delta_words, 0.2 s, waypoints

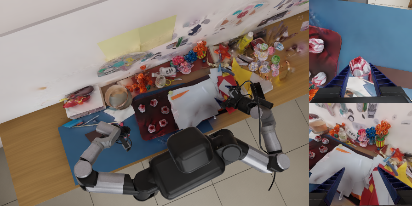R 422 1318 296, -59 59 55, 67 -3 75, 103. L -195 1436 32, 20 97 -11, -84 11 -54, 59. Camera 1488, 0 99 17, 100 0 0

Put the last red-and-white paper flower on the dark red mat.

L right 10 up 14 away 14 tipnear 1 ccw 9 tipright 9 close 2
